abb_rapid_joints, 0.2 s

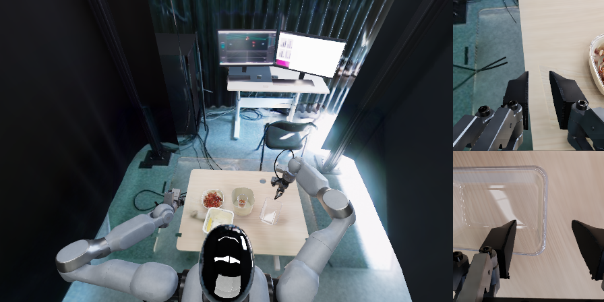R joints 45 51 -102 61 52 -27 -68, 572 -293 116, -6 21 -98, 92 -36 -13, 52. L joints -23 -10 73 -124 -102 18 -40, 515 300 151, 74 -6 -67, -9 -100 -1, 22. Camera -127 -5 1262, 68 3 -73, 5 -100 0
T_ROB_R: MoveAbsJ [44.8,50.8,-102.1,61.4,51.6,-27.4,-68.2], vmax, fine, tool0;
T_ROB_R: g_MoveTo 52.1;
T_ROB_L: MoveAbsJ [-22.7,-9.7,73.1,-123.8,-101.6,17.5,-40.4], vmax, fine, tool0;
T_ROB_L: g_MoveTo 21.6;

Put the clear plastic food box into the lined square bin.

T_ROB_R: MoveAbsJ [41.6,51.1,-101.7,60.6,52.3,-26.7,-65.9], vmax, fine, tool0;
T_ROB_R: g_MoveTo 23.9;
T_ROB_L: g_MoveTo 21.7;
